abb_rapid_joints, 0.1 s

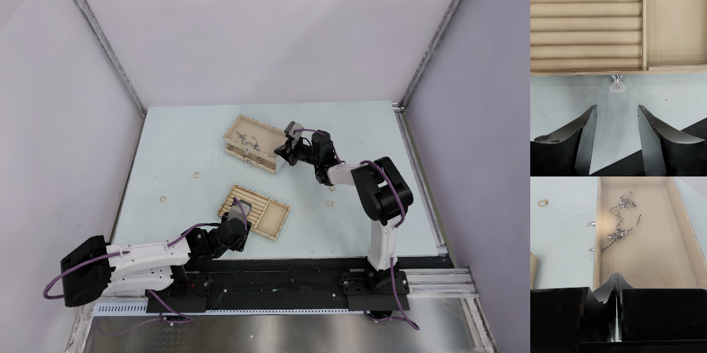R joints 23 113 58 43 -36 -9, 437 -16 121, 50 85 -18, 86 -50 3, 0. L joints -64 61 22 -14 -25 -29, 155 115 46, 63 -32 -71, -44 -90 1, 41. Camera -177 4 972, 51 2 -86, -1 -100 -3
T_ROB_R: MoveAbsJ [22.7,113.0,58.1,42.6,-35.7,-8.8], vmax, fine, tool0;
T_ROB_R: g_MoveTo 0.0;
T_ROB_L: MoveAbsJ [-64.5,61.0,21.9,-13.5,-25.4,-29.5], vmax, fine, tool0;
T_ROB_L: g_MoveTo 40.9;

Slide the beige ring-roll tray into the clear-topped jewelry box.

T_ROB_R: MoveAbsJ [22.7,113.7,58.3,39.9,-36.1,-9.5], vmax, fine, tool0;
T_ROB_L: MoveAbsJ [-64.4,60.8,22.1,-14.1,-26.0,-29.5], vmax, fine, tool0;
T_ROB_L: g_MoveTo 40.5;
